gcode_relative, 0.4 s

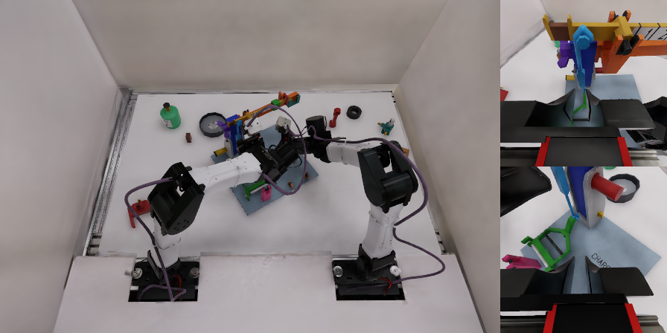R 381 -34 70, 14 91 -39, 97 -20 -13, 20. L 359 70 158, 83 48 -28, 49 -87 -2, 24. Camera -169 41 950, 50 1 -87, -1 -100 -1

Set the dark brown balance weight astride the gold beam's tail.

T1 G91 G1 X0.0 Y0.0 Z0.0 A0.0 B0.0 C0.0 S20.1
T2 G91 G1 X-6.9 Y-9.3 Z2.0 A0.1 B0.0 C-0.7 S24.7
